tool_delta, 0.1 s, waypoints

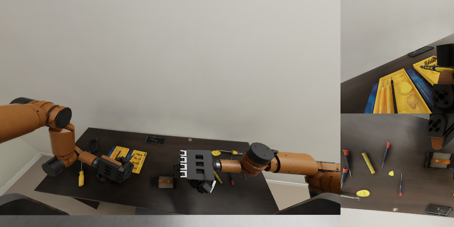R 73 654 240, -11 99 9, 78 15 -61, 44, tips -94 -76 147, -99 -119 150, -76 -137 148, -37 -90 44, -19 -109 35. L -269 740 357, 28 51 82, 94 -33 -11, 0, tips -89 89 130, -90 100 127, -44 75 96, -37 91 42, -19 109 34. Base. Camera 785, 0 66 75, 100 0 0

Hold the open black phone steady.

R500500500500501499499t500500500m500500500r499499499l500500500 L496498502t499500500i501499500m500500499r500500500l500500500 B500500500
